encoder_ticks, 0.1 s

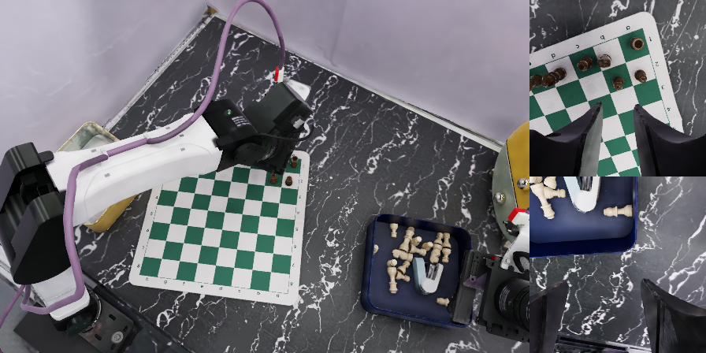R joints 7 100 88 -61 -4 -9, 355 -253 157, 31 10 -95, 31 -95 0, 69. L joints -23 110 89 -39 -15 -26, 425 159 116, 55 5 -83, 12 -99 2, 29. Camera 143 -8 768, 33 22 -92, 54 -84 -1
2131,3181,3047,1359,2001,1947,69,1788,3302,3058,1604,1880,1757,29

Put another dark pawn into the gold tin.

2131,3181,3047,1359,2001,1947,70,1768,3339,3026,1650,1827,1715,29
